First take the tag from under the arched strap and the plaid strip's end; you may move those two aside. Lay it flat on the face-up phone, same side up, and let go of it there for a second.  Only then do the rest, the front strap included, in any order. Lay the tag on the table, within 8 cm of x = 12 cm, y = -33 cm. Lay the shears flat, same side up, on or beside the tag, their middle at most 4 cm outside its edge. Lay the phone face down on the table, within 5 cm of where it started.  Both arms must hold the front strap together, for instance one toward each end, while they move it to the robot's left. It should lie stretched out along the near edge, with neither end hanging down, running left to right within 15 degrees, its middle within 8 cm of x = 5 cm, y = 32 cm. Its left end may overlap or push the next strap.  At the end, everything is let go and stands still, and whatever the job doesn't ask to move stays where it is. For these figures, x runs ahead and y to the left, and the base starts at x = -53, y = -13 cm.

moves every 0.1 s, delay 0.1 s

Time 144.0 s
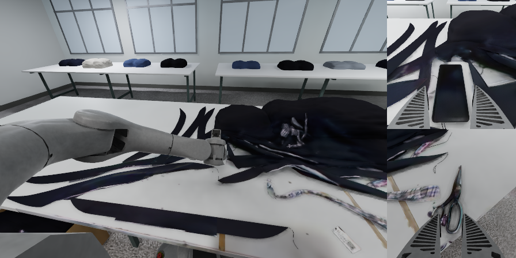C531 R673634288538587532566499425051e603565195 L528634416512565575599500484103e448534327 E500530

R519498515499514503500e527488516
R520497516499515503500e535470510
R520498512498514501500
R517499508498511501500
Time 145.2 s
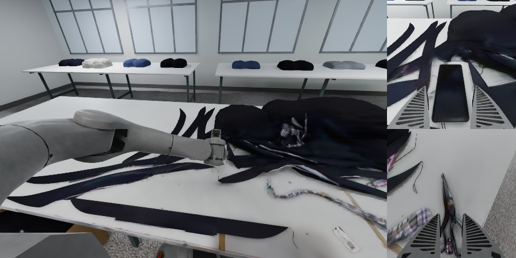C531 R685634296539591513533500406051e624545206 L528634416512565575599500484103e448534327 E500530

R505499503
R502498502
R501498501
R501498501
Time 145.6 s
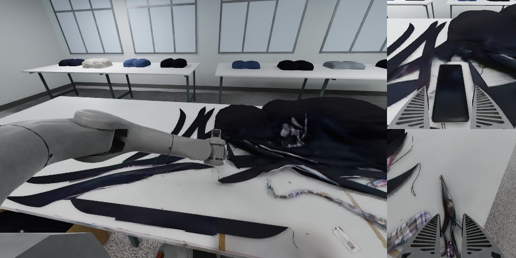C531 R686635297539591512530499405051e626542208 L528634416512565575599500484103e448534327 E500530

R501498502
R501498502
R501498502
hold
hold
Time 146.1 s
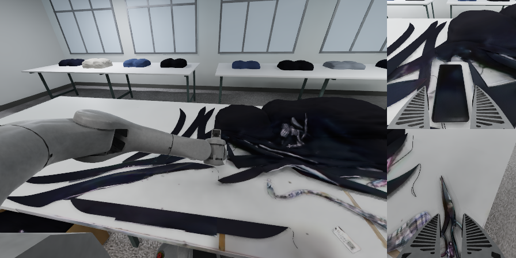C531 R686634297539591512530499405051e626542208 L528634416512565575599500484103e448534327 E500530

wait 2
R501502500 L500502501
R502505501 L500504502
R503506502 L500506502
R503506502 L500507501
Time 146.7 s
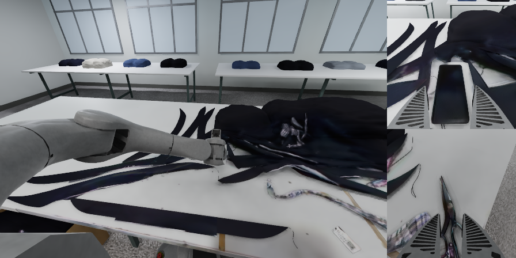C531 R687635297539591512530499405051e627542208 L528634417512565575599500483103e449534327 E500530

R504506502 L499507501
R504506501 L499506502e507497501
R504506501 L500506502e508496501
R504506501 L501501504
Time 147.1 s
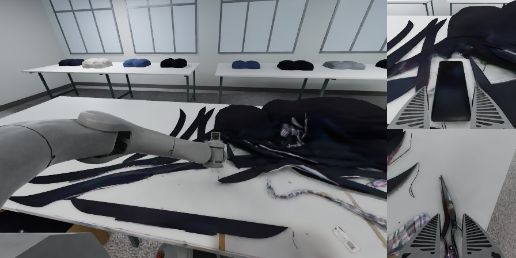C531 R688637298539592512530499405051e627542209 L528638417512565575599501483103e450535326 E500530

R503504501 L501501502
R502504501 L499503500
R502505501 L500505500
R502506501 L499506500e507498500
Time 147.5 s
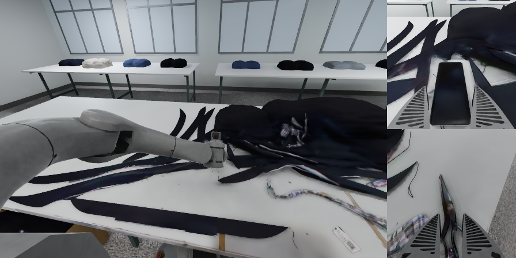C531 R688639298539592512530499405051e627542210 L528638418512565575599500483103e452534327 E500530

R502506501 L500506500e508497500
R502505501 L501500502
R502505500 L501501502
R502505500 L500503500
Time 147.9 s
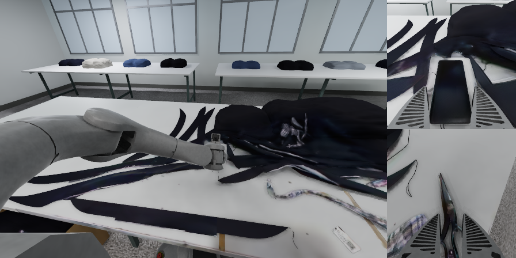C531 R688641298539592512530500405051e627543210 L528640417512565575599500483103e454534327 E500530

R501506500 L500502500
R501504501
R502501501 Le504497500
R502500501 Le504497500
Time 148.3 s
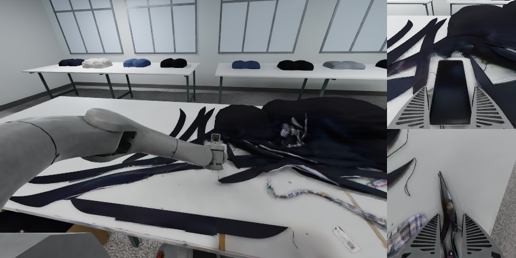C531 R688643298539592512530499405051e627543210 L528641417512565575599500483103e454534326 E500530

L501497502
hold
hold
hold
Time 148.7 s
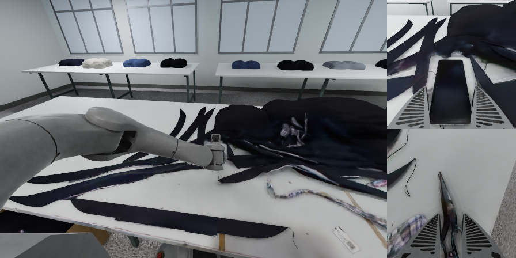C531 R689643298539591512530499405051e627543211 L528641417512565575599500483103e455534327 E500530

hold
hold
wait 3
R500500500500499501466 L500500500501500500463
R500500500500499501466 L500500500501500500463
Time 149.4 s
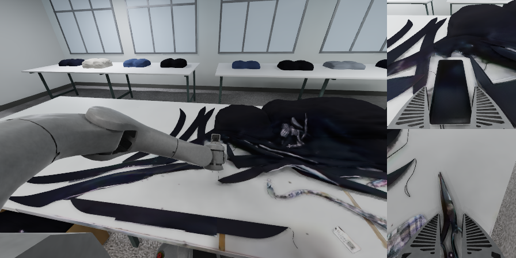C531 R689643298539591512531499405043e627543211 L528641418512565575599500484095e455534327 E500530

R500500499500500500482 L500500499500500500480
R499500500500500500486 L500501499500500500489
R500499499500500500486 L500501499500500500489
R501500498499500500486 L500500499500500500489
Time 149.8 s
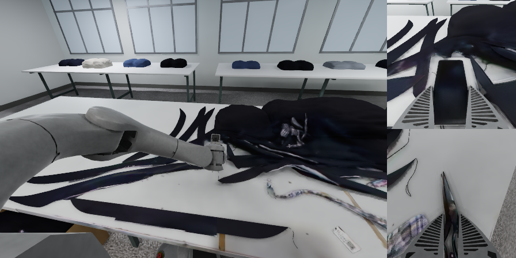C531 R689643299539591512531500405031e627543211 L528640418512564575599500484078e455533327 E500530

R499491499 L500492499
R496483502 L499483498
R488480504501497501490 L499475499500500498490
R483481503500494501490 L498472500500500496490
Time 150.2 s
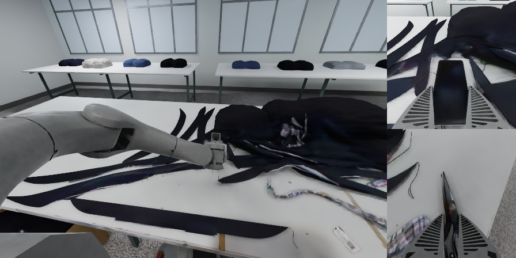C531 R688638299539591512532499405031e627542210 L528637416513565575599500483078e452532327 E500530

R474488503499487501490 L494476499499500490490
R468495504499482501490 L491480499498499483490
R466499503500480500490e490506484 L488485500498498480490
R467500503500480500490e489511486 L486488500498498480490e458502492
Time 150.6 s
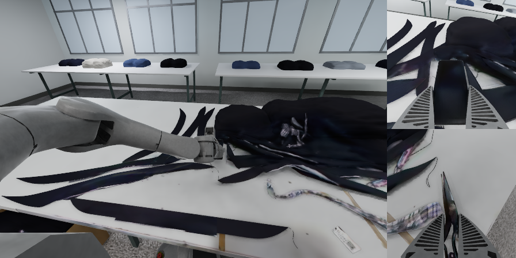C531 R678633301536591519549499413031e626541206 L527629415524563574597484483078e440528327 E500530

R465500507501480501490 L486491498497498481490e460505489
R465499507500480501490 L486491498497498481490
R467498506500480500490 L487491498497498480490
R467500505500480500490e491516495 L486493497497498480490
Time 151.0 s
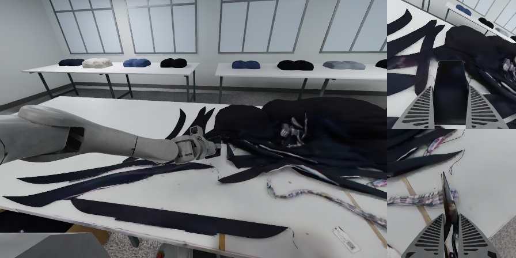C531 R665633304529591529572500430031e622543201 L524625413540557572589457485078e425531323 E500530

R466500504500480500490e490523498 L487491498497498480490
R465498509501480501490 L487492498497498481490
R465499508500480501490 L487491498497499481490
R466498507500480500490 L487492497497499481490
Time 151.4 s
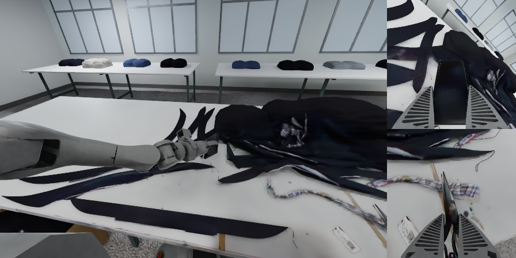C531 R652633306519591535588499453031e620547200 L520621412554547570574433488078e413535316 E500530

R466498506500480500490e499502500 L487493497497499481490
R466499505500480500490 L487494497497499481490e483517482
R466499506500480500490 L487494497497499481490e486517483
R466499507500480501490 L487499494496499482490
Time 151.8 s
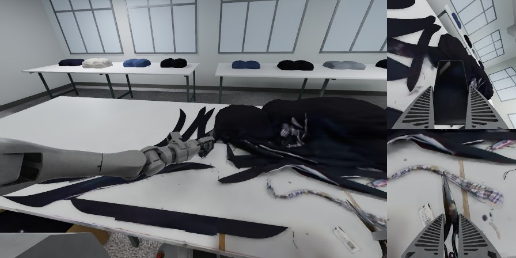C531 R639633308509591540598499480031e620547199 L516616411565533569552415491078e406539310 E500530

R479500503499488500490 L492501496498499489490
R485506503500494500490 L494497498499499491490
R485510505500495500490 L494494499498499489490
R483511505500495500490 L493495499498499489490
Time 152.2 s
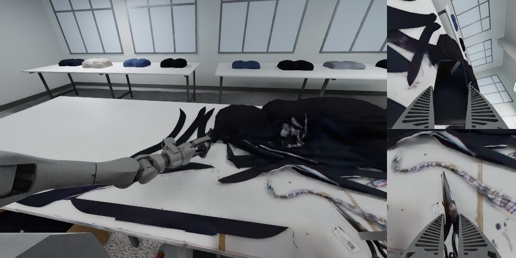C531 R631634309503592540600499495031e620546200 L513615410569523569536407494078e404543306 E500530

R488507505500496500490 L495497499499500492490
R493508504 L495496498499500490490
R496509503e497508501 L494493499499499488490
R497508502e496509500 L494495498498500489490
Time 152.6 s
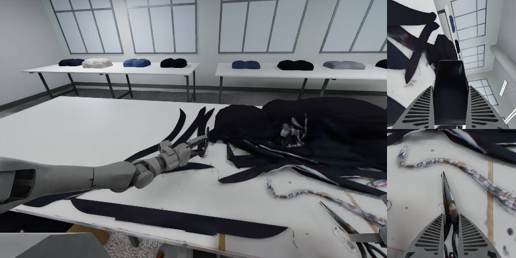C531 R626638310501592540600499500031e621546201 L510613409571514569523403496078e404546305 E500530

R498503503 L497497499499500493490
R499503501 L497495500499500493490
R500504500 L497493499499500490490
R500505501 L495493499499499489490
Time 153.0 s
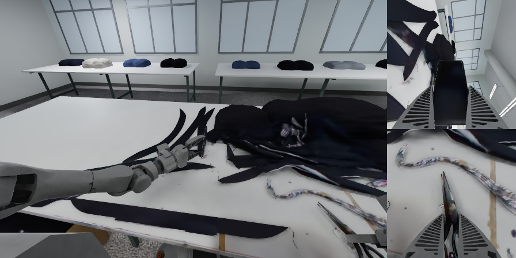C531 R626640311501592540600499500031e620548201 L509612408573507568511401498078e404548304 E500530

R499504502 L496495498498499490490
R499502502 L498497499499500494490
R499500502 L500498500
R499500502 L500497502
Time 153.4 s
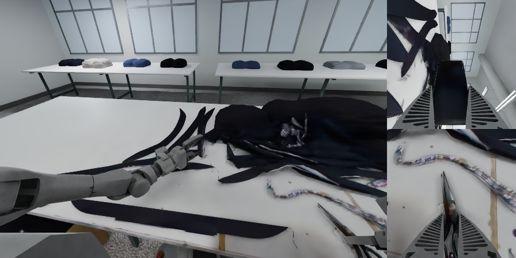C531 R626642310501592540600499499031e620548201 L507611408573501569501400500078e405551304 E500530

R499500502 L500496501
R499500502 L500496501e498503497
L500496502
L500502499
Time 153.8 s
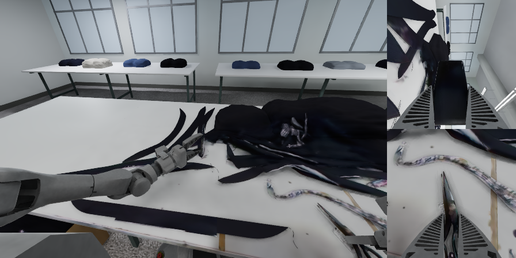C531 R626642311501592540600499500031e620549201 L507610408572500569500400499078e405551303 E500530

hold
hold
hold
R500500500500500500519
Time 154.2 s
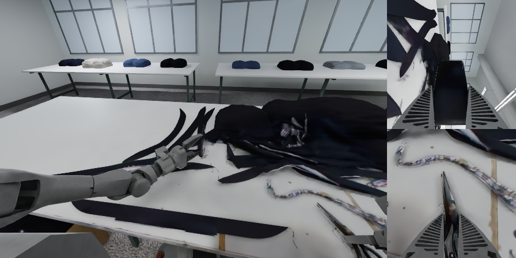C531 R626642311501592540600499500031e620549201 L507611408573500569500400500078e405551303 E500530

R500500500500500500519
R500500500500500500516
hold
hold
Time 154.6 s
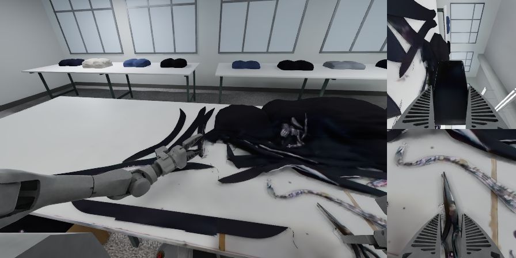C531 R626642311501592540600499500048e620548201 L507610408573500569500400500078e405552303 E500530

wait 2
R498486502500498500500
R497472504500496500500
R490468506500496502500
R486471506500497504500
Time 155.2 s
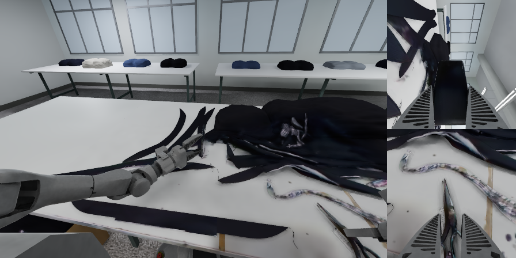C531 R626634313500591541600499502048e622547203 L507610408573500569500400500078e405552303 E500530

R480479513501499507505
R475486519502501509505
R475491523502503510506e508497514
R473495523502503511500e508496512
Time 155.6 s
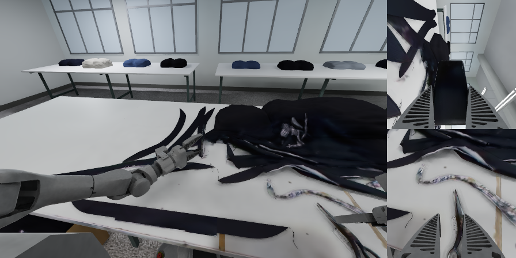C531 R619627318492590543600507503052e624547207 L507610408573500569500400500078e405552303 E500530

R473498523503503511506
R473497523503503511505
R474494525503504511506
R474494526503504512500
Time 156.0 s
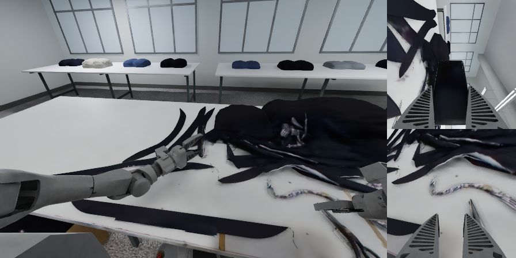C531 R606625328478586547597525499059e626547212 L507610408573500569500400500078e405552303 E500530

R474495526503504512506
R473494526503504511500
R473493526503504511506
R474494526504504511500
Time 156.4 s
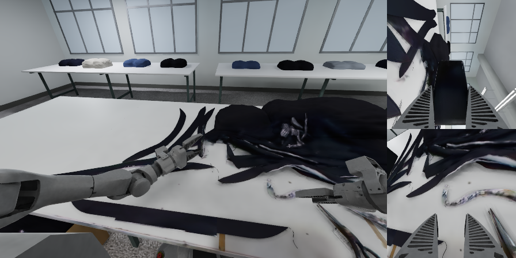C531 R597624337469580551592539496064e627549216 L507610408573500569500400500078e405552303 E500530

R474494526504504512506
R472492526503504512500
R474492526503504512506
R474493526504504511500
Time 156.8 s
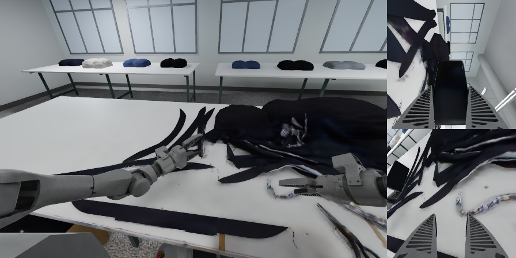C531 R586622346459572556584553493070e627552219 L507610408573500569500400500078e405552303 E500530

R474492526504504512506
R473491527504504512500
R474491527503504511506e497514514
R474491527503504512500e497515514
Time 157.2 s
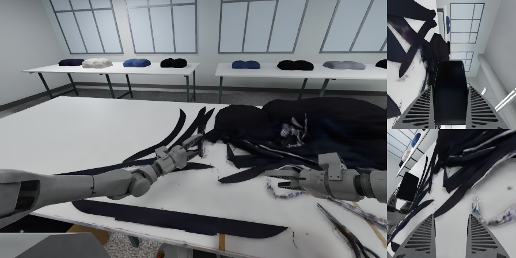C531 R575621356452563561574566491076e627555223 L507610408573500569500400500078e405552303 E500530

R476489530504504512506
R476489529504504511500
R475488529504504511506
R475488529505504512500
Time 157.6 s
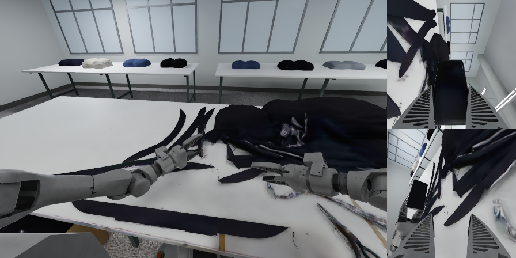C531 R562620366445551566561579490083e626560229 L507610408573500569500400500078e405552303 E500530

R476488530505504512506
R476487530504505512500
R476486531504505512506e481530514
R475486531504505512500e477533514
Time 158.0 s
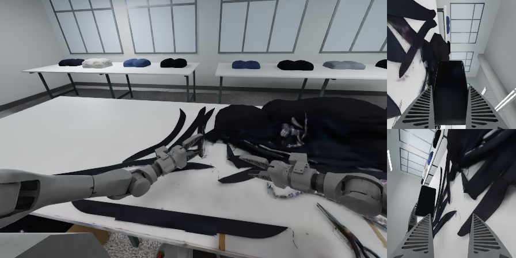C531 R552618375441539571547588490089e622568235 L507610408573500569500400500078e405552303 E500530

R475487531505504512506
R476488530505504512500
R477488529504505512505
R476489529504505512500
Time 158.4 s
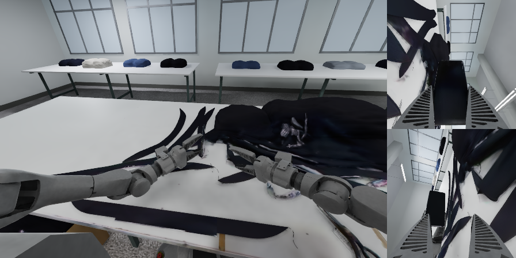C531 R542616384440528575534594492095e614578239 L507610408573500569500400500078e405552303 E500530

R474490528504504512506
R475490528503504512505
R475490528503504512506
R474491527504504512500e461521517
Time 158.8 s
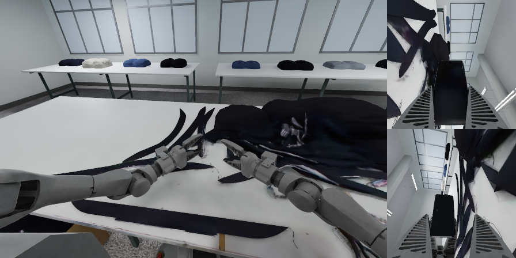C531 R531613396441513579516599495101e602588246 L507610408573500569500400500078e405552303 E500530

R476492526503504511505e463517517
R475494523502503510500
R479494521502502506500
R482495519501502503500
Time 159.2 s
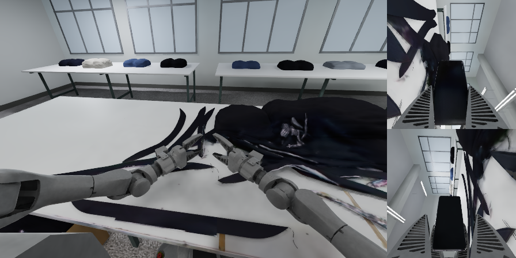C531 R522612405443503582503600498106e589594252 L507610408573500569500400500077e405552303 E500530

R489496513
R491498510
R491500510
R490500510
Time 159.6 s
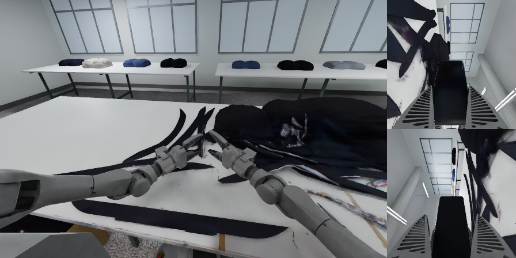C531 R517610410444501583501600499106e585595257 L507610408573500569500400500077e405552303 E500530

R494500507
R495500505
R494501505
R493501505
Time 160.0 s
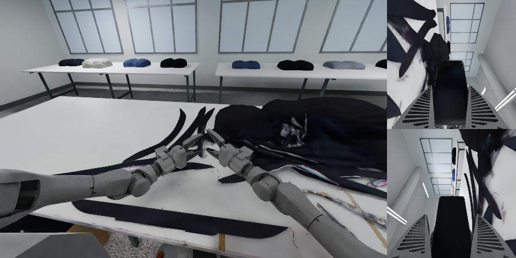C531 R515610412444501583501600499106e582596259 L507610408573500569500400500077e405552303 E500530

R494500505
R494500505
R494500506
R496501504
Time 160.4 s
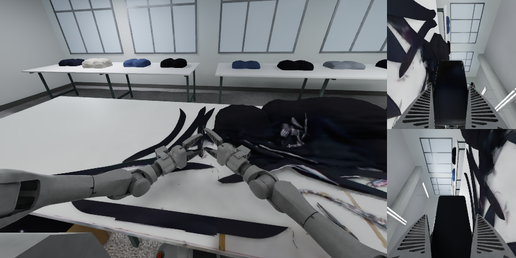C531 R512610414444501583501600499106e581596261 L507610408573500569500400500077e405552303 E500530

R499501501
hold
hold
R499501500500500501460
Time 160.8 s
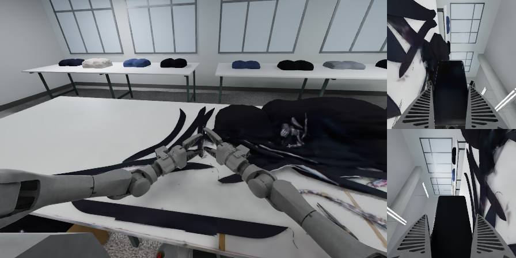C531 R512610415444501583501600499106e580596262 L507610408573500569500400500077e405552303 E500530

R499501500500500501460
R499500500500499500477
R499499500500499500488
R499499499500500500488
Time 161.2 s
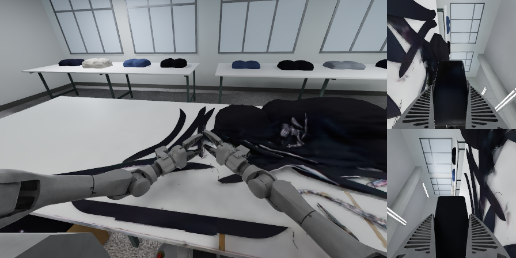C531 R512611415444501583501600499078e580596262 L507610408573500569500400500077e405552303 E500530

R499500499500500501488
L500500499500500500528
L500500499500500500528
L500500500500500500520
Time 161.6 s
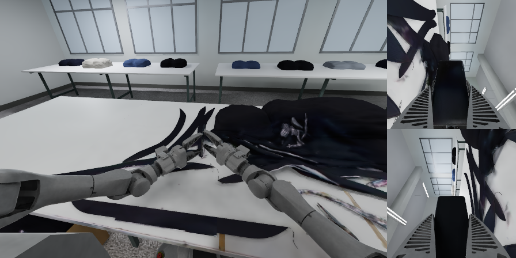C531 R512611415444501583500600499078e580596262 L507610408573500569500400500093e405552303 E500530

L500501500
hold
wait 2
L490500490
L479500480
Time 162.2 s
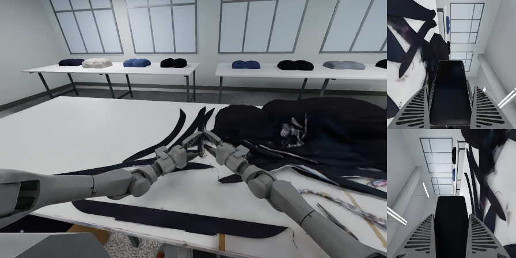C531 R512610415444501583500600500078e580596262 L507610407573500569500400499104e404551302 E500530

R503504502499500492490 L472502476
R506508504497500484490 L470503477
R510508506498501479490 L467501480
R511505507499501479490 L466500483
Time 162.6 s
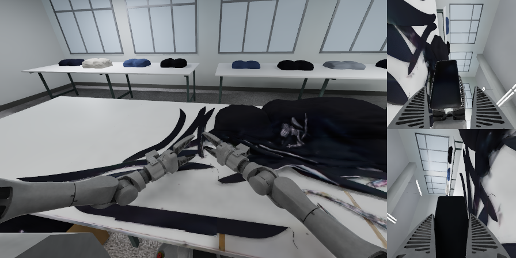C531 R512614415445511583514599496078e583595263 L497610399573499569500400499104e397548296 E500530

R511505507499501479490 L465499487
R511504508499502480490 L465499489
R511503508499502480490 L464499489
R511503508498501480490 L463499490e487491483
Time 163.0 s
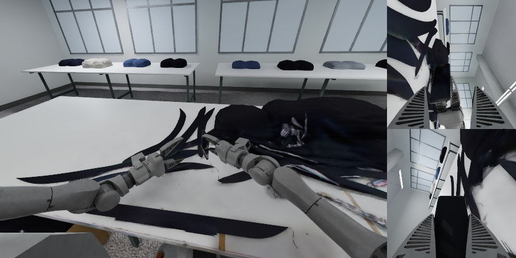C531 R515619416451529582541591492078e586593265 L483608394573499569500400499104e391544290 E500530

R512502509499501480490 L463499490e488492483
R511502509499501479490e498496516 L463501489
R510502508499501479490e495496517 L477502493
R508501507499501480490 L491500499
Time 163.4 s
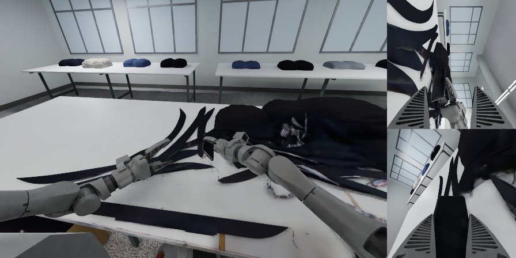C531 R519623418461544581562577488078e588591270 L471608391573500569500400500104e387541285 E500530

R508501508499501481490
R509500509499501481490
R510501509499501480490
R511501510498501480490
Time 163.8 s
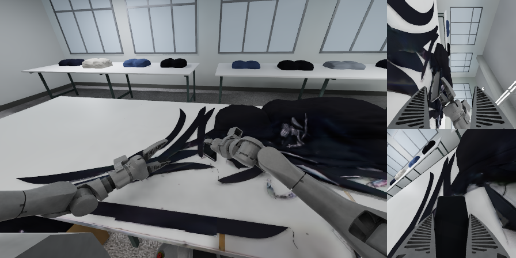C531 R522627419477557579583554485078e585589278 L469608390573500569500400500104e387540285 E500530

R511501510498501480490
R511500511499501480490
R510500510499501480490e477495519
R511500510499501480490e461500511
